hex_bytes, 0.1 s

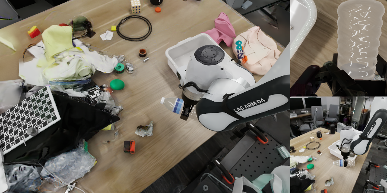R 168 701 291, 2 100 -2, -40 -1 -92, 60. Camera 826, 0 89 45, 100 0 0

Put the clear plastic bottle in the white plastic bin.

7DE7507D47F580687FC3F
